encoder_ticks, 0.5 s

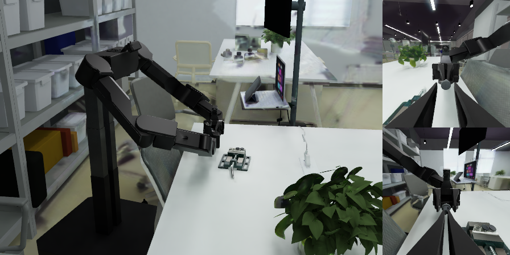R joints -55 17 67 -46 -16 69 -50, 474 7 150, -17 98 9, 98 17 0, 5. L joints 42 -29 -58 65 35 -49 31, 470 34 153, 16 -97 19, -99 -17 1, 33. Camera 983 -1670 813, -32 88 -34, 94 34 0
1417,2247,2811,1527,1862,2828,1483,5,2523,1720,1388,2789,2449,1486,2405,33

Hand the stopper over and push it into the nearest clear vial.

1413,2248,2812,1526,1866,2826,1482,0,2523,1721,1388,2787,2446,1487,2408,0
